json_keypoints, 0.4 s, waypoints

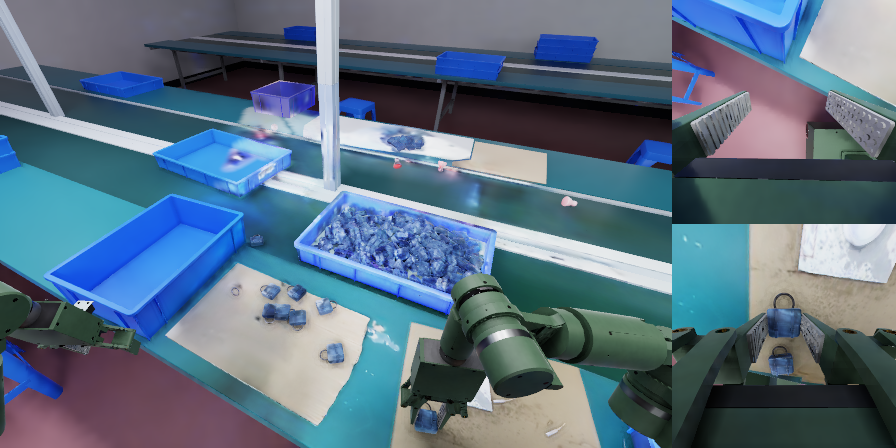R 362 -163 39, 0 0 -100, -15 -99 0, 40. L 454 441 104, 33 2 -94, 1 -100 -1, 85. Base. Camera 109 2 679, 79 1 -61, 1 -100 0
{"right": {"points": [361.7, -162.5, 158.8, 366.8, -132.9, 38.8, 357.6, -192.3, 38.8]}, "left": {"points": [413.8, 439.2, 217.3, 454.2, 388.5, 103.5, 453.2, 493.7, 104.9]}, "base": [0.0, 0.0, 0.000]}

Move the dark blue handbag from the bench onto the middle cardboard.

{"right": {"points": [363.5, -163.1, 144.8, 367.9, -135.3, 24.7, 358.5, -191.4, 24.9]}, "left": {"points": [413.8, 439.1, 217.5, 454.2, 388.5, 103.6, 453.3, 493.7, 105.1]}}
